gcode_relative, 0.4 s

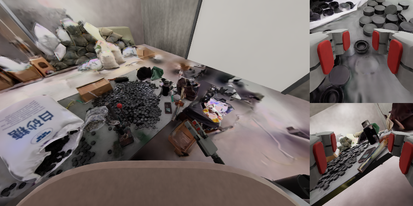R 456 -307 132, 92 39 10, 38 -76 -53, 106. L 113 634 23, 76 32 -56, 36 -93 -4, 51. Base. Camera 76 1 823, 66 1 -75, 0 -100 -1

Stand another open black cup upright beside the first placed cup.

T2 G91 G1 X1.6 Y0.9 Z-2.5 A-0.1 B0.0 C0.1 S31.5
